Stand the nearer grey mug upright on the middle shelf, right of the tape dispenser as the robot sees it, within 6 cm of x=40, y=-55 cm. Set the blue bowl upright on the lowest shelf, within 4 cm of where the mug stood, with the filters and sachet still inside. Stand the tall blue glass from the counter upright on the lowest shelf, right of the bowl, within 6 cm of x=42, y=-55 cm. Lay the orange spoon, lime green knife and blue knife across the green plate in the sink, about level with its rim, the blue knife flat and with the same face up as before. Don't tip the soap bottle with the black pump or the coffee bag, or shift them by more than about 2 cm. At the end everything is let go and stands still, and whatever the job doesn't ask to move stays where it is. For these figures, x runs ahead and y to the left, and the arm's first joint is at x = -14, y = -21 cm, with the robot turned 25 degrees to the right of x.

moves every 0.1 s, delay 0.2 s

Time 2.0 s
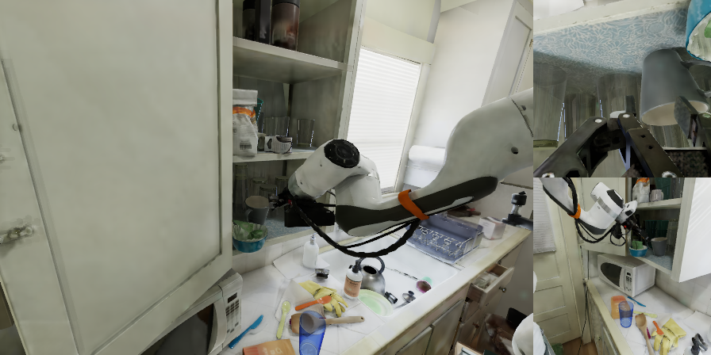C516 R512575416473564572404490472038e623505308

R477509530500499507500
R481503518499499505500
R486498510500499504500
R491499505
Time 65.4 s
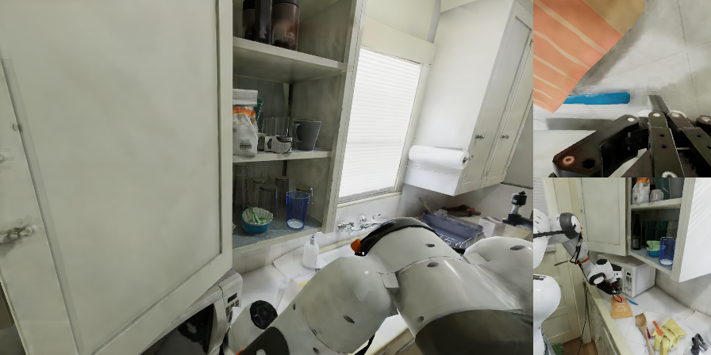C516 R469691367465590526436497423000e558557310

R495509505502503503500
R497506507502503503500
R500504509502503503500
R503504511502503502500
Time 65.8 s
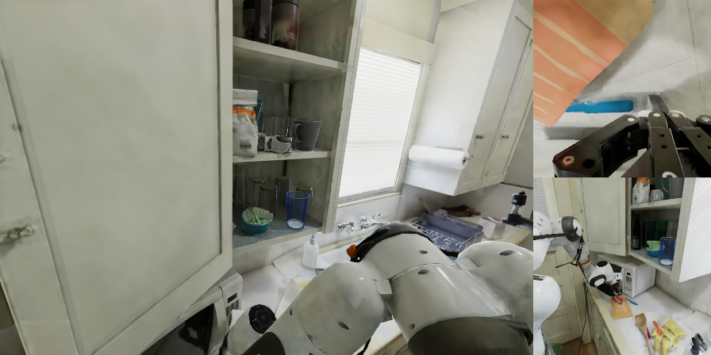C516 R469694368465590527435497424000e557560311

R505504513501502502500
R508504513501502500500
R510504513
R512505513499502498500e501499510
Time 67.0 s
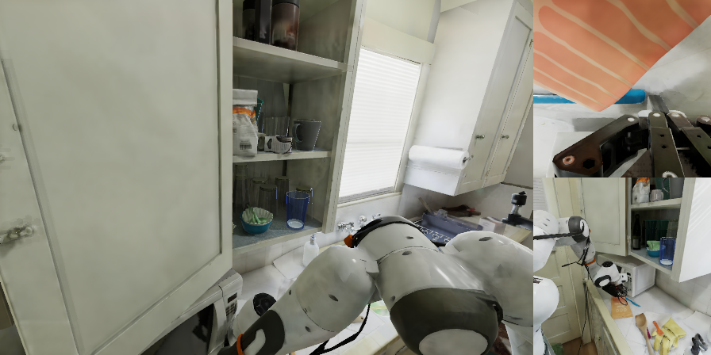C516 R472694378465590526433496425000e557559318

R514496499498500497500
R512487496499500497500
R512478495
R511471494
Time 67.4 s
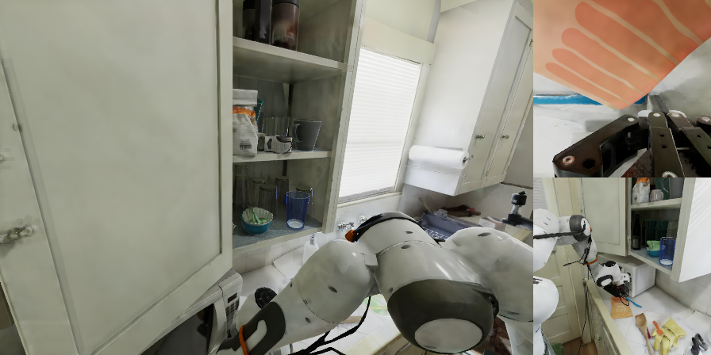C516 R474694379467591524433496426000e558558320

R510467493
R510474493
R511483495
R511491496
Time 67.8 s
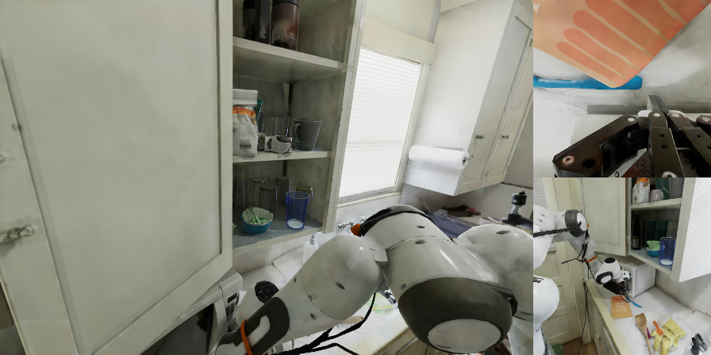C516 R474688379467591524434496425000e559554317

R511496498
R509497498
R508497498
R505496498
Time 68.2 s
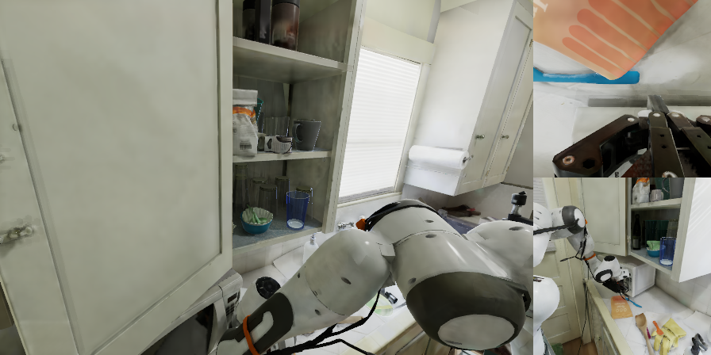C516 R475685378468592524434496425000e560551316

R503496498
R502497499
hold
hold
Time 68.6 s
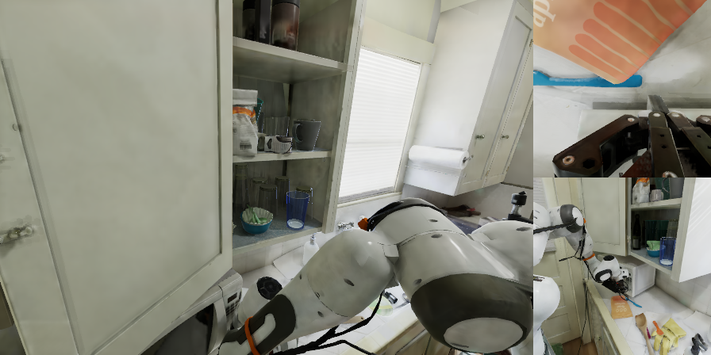C516 R477684378469592524433497426000e561550315

hold
hold
hold
R498501500
R498501501
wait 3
R505492505497495499514
R512484509495490497505
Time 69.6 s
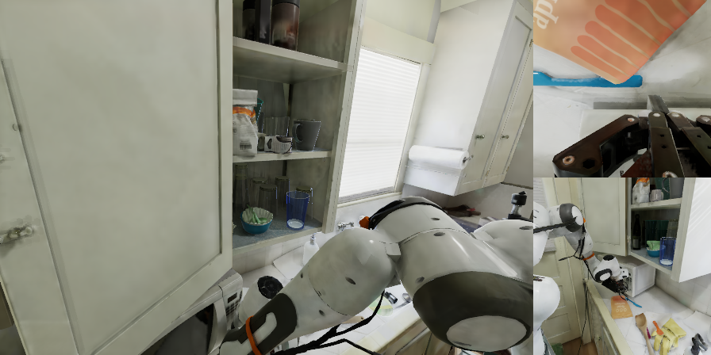C516 R477684378469592524433497426000e561549315

R522477516493482496511
R531472520492475496500
R536477521494470498517
R538484521496467499510
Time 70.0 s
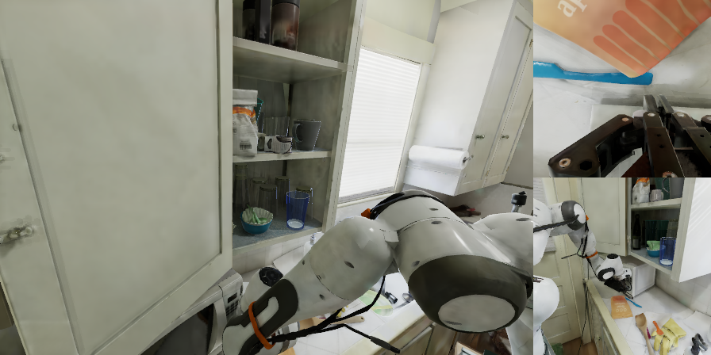C516 R480682381470594518440497420011e563546320

R536496519499466501518
R534506517501465503510
R532513516502465505518
R530516517503466506509
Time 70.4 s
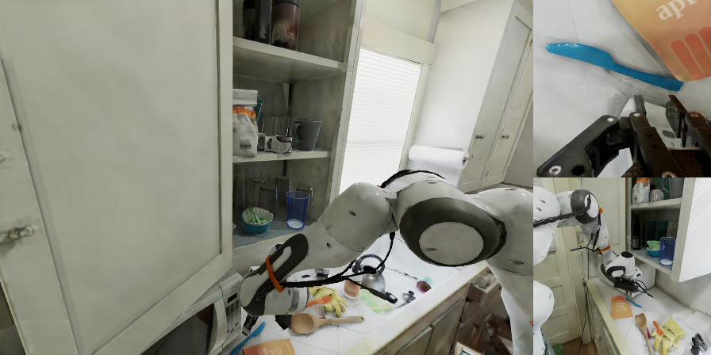C516 R490678390469595505468494405031e572538336

R521519517503468507513
R512522516503469508505
R499524511503475508505e511522540
R489526508503480508500e505527535
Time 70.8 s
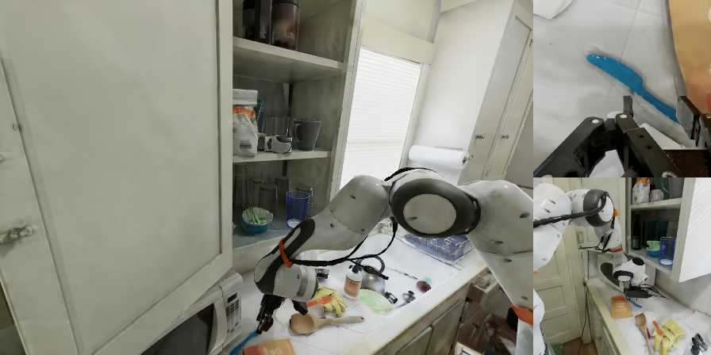C516 R500683397465593496502496400048e578538349

R485522505502488506500
R486517504502493504500
R489512503502497503500
R491508503502498502500
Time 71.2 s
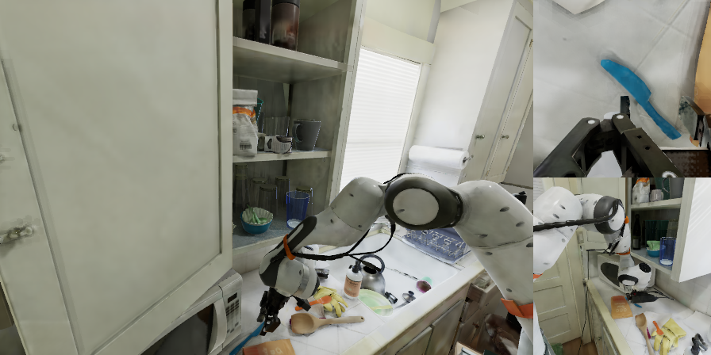C516 R501687398461591490521498402051e581542358

R493506504
R495506505
R496507505
R498506504
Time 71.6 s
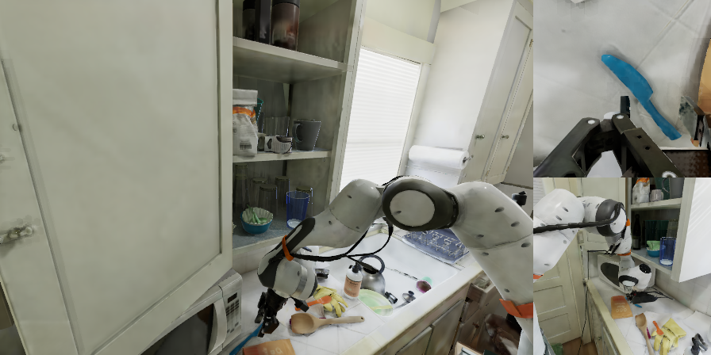C516 R499688398460591489524499403051e581543359

R499504502
R499502501
hold
R499498499
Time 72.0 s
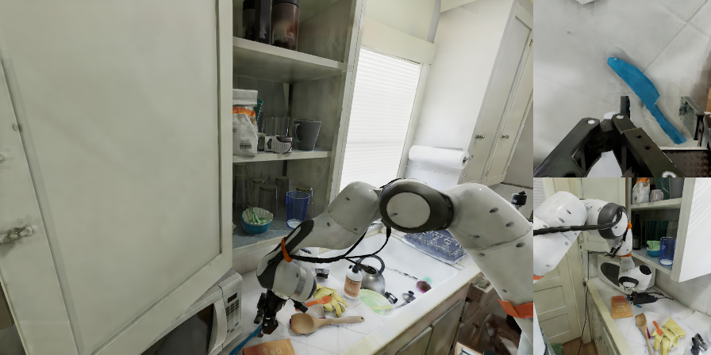C516 R498690399459591490524500403051e581545360

R500498499
R501498499
R501498499
R501498499
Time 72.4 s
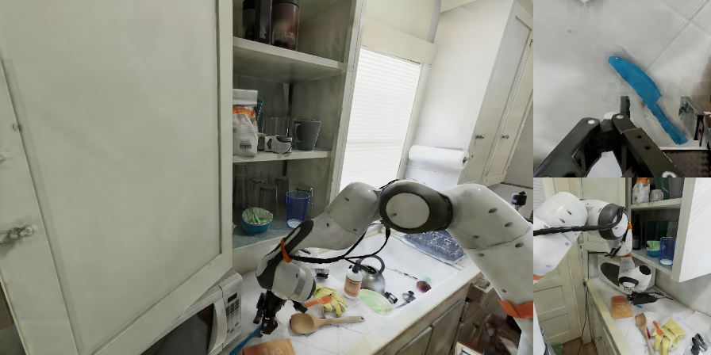C516 R498690399459591490524500403051e580545360

R501498499
R501498499
R501498499
R497505499
R493512499500499500500
R491515499
R489518499
R491517500
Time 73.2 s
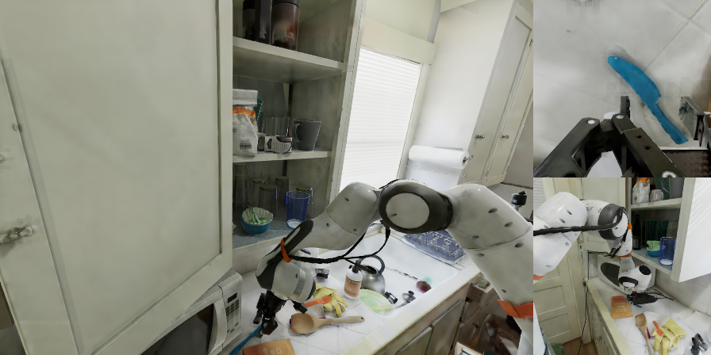C516 R498690399459591490524500403051e580546360

R494516501
R497513501501500498500
R500511500501500496500
R502509499502500493500
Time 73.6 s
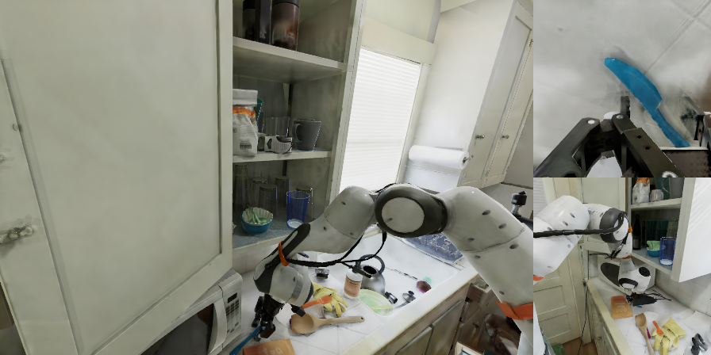C516 R496693398459591490524500403051e579548360

R504507498503501491500
R504506498502505489500
R507507499502509488500
R510507499501514486500
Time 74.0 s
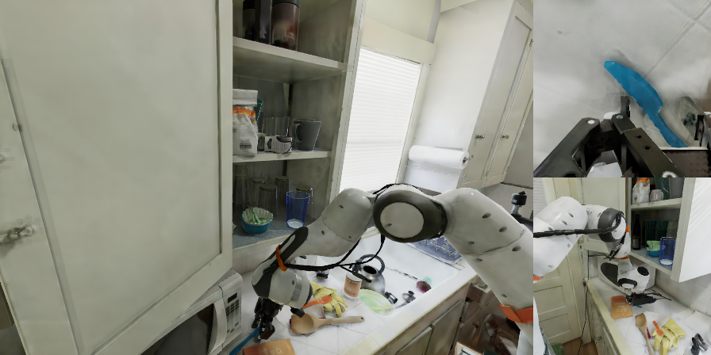C516 R496694398463592492524501403051e576549357

R512508499500517484500
R514508499500518483500
R515508499499519483500
R514508500499521486500
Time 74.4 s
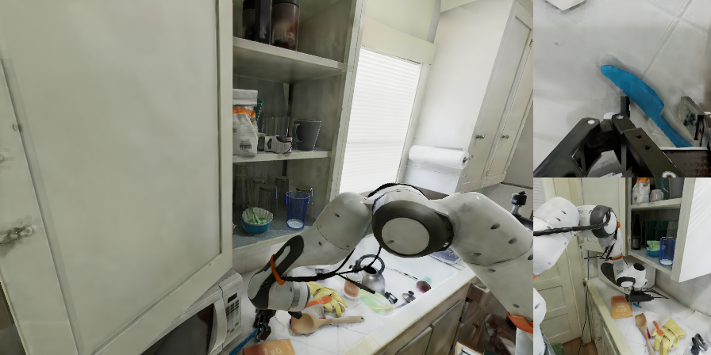C516 R497695399472596498510501401051e570548349

R512507502499523489500
R512507503498524492500
R511507503498525493500
R511507503498525494500
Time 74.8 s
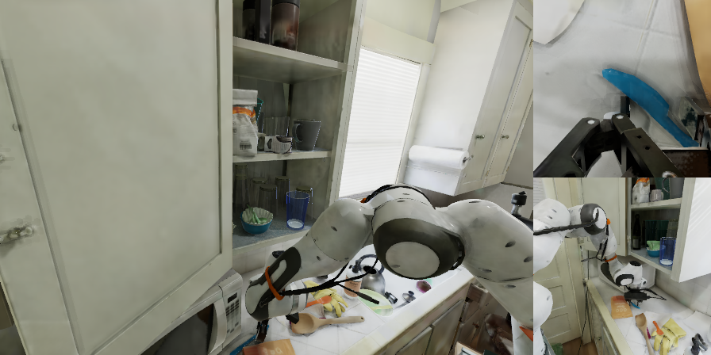C516 R500695398483598502490501401051e566549339

R511507501498525495500
R511507500498526496500
R511507498498526497500
R512507497498526497500
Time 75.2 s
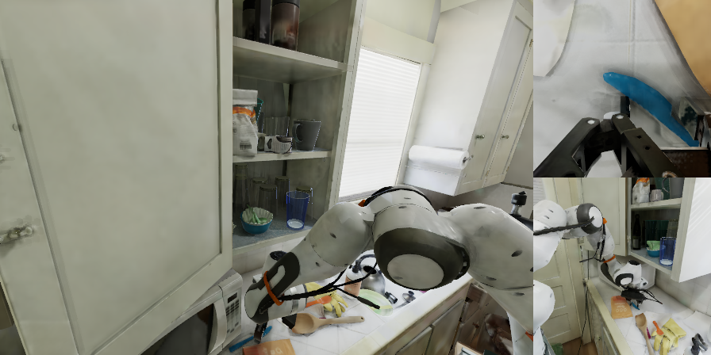C516 R501695399486599505466500406051e564550336

R513508497499526497500
R513508497499523497500
R512508497499520497500
R511499497499514497500
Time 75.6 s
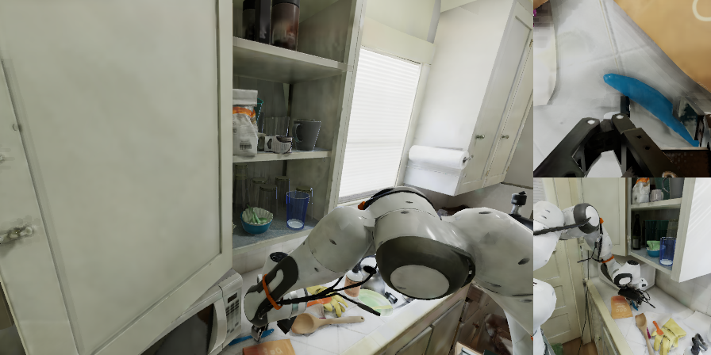C516 R502695399487599507445499417051e563550332

R510489498499509497500
R509486499499502497500
R508485498499497498500
R508485496500489500500e513481508
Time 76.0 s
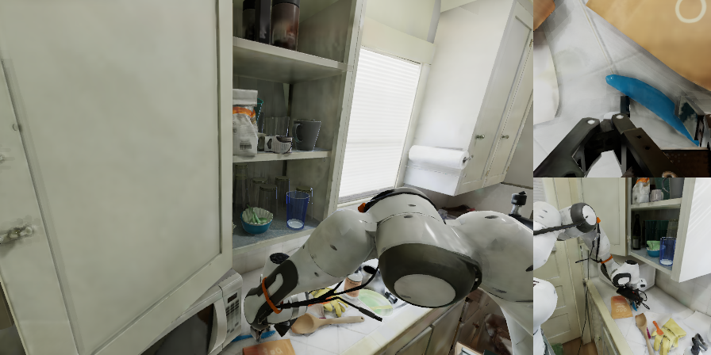C516 R503694399489599509435500424051e562550330

R509486495500482501500e516478514
R510487496501476502500
R510487498501472503500
R509488499502470504495
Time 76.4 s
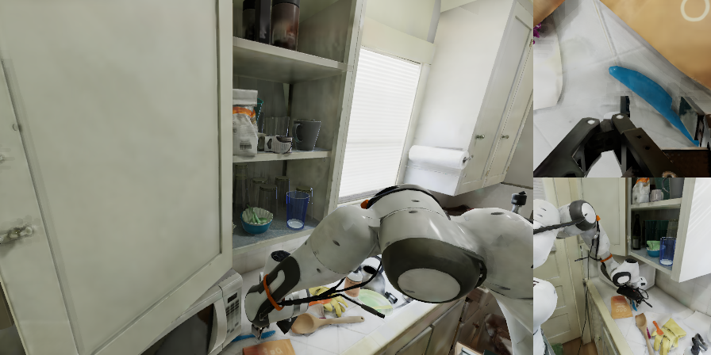C516 R503692399487599510444501417051e564548331

R508488498502469505495
R507489497501468505491
R507490497501468506495
R506490497500470506492
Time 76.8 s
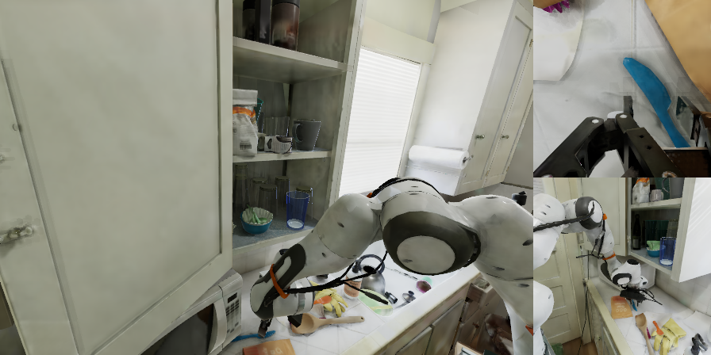C516 R504690399480598507470501405045e569544338

R506491497500472506500
R505492497500477504493
R504493496499481504500
R504495494499488502500e514493513
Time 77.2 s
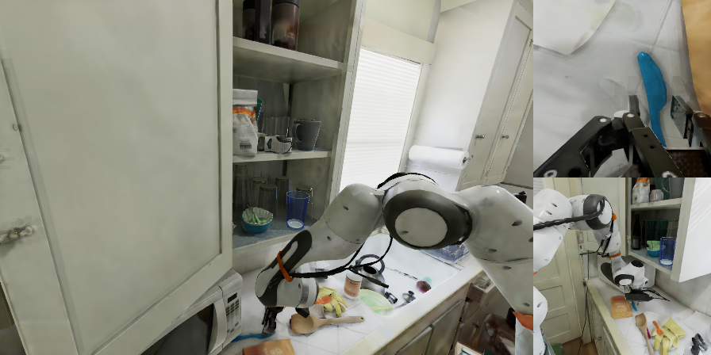C516 R505689399473596501500501400036e574541347

R504496492498493501500
R505496493498496500500
R505496495499497499500
R506496496
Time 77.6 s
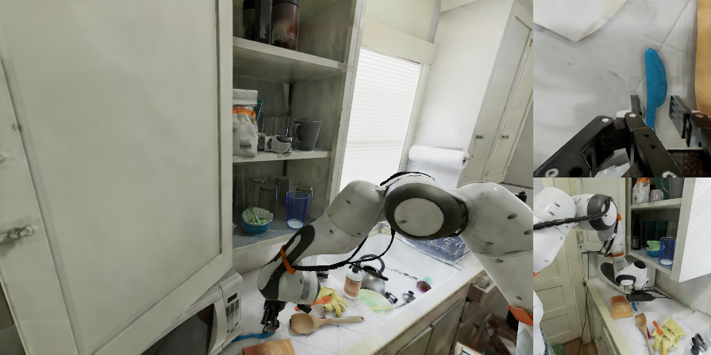C516 R504688399470595498511501401033e577541351

R506496496
R506496496
R504497497
R502498498
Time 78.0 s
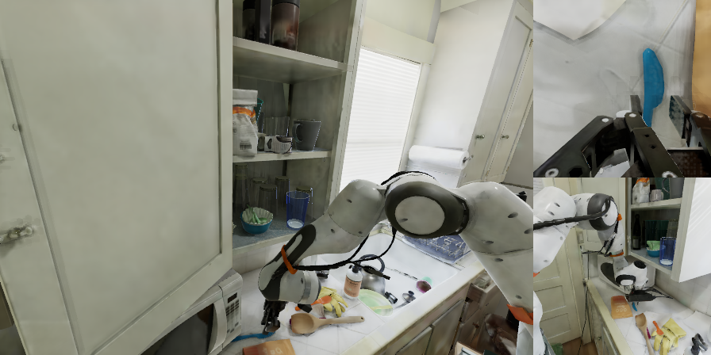C516 R505688399470595497513501401033e578540351

hold
hold
hold
hold
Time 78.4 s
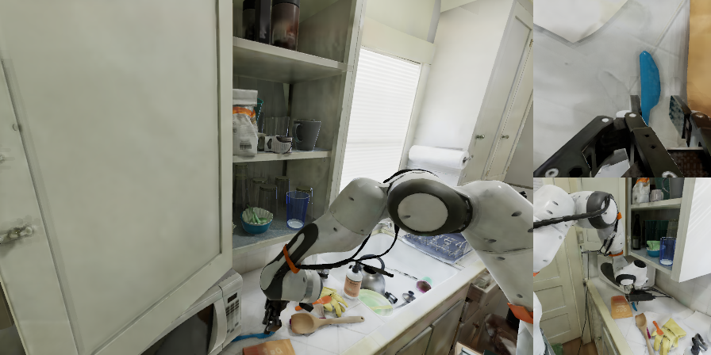C516 R506687398471596497513501401033e579539351

hold
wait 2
R495510501500498499500
R492519500501496497500
R491522501501496498500
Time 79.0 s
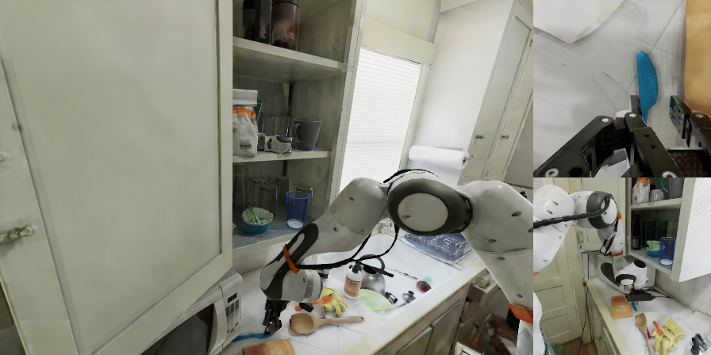C516 R506687398471596496513500401033e579539351

R490524503501497498500
R491522504
R492519505
R493515505
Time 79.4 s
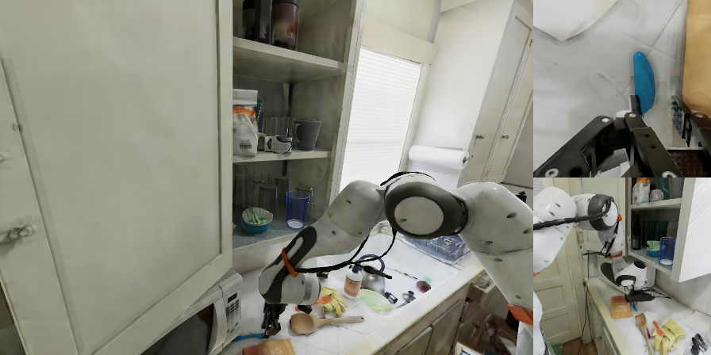C516 R505690396473596495517499401033e577541352

R493513505
R494511505502500500493
R494510504502500500493
R494510504502500500495
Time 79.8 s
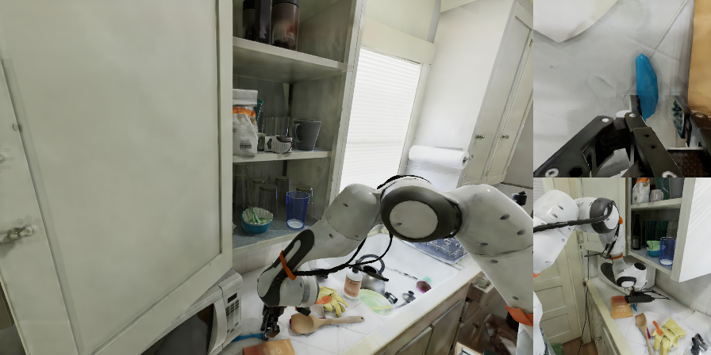C516 R504692397473596494517499401032e576543352

R494509504
R494509504
R495508504
R497507504
